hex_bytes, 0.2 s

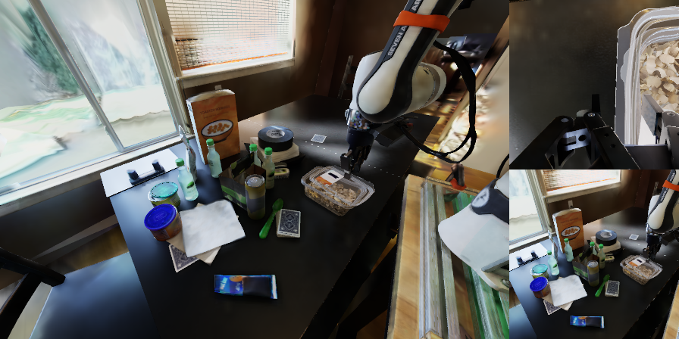R 317 382 472, 6 99 -8, -81 0 -58, 45. Camera 467, -2 60 80, 100 4 0

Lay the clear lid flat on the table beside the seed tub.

7FA7FE82E8008008007A8
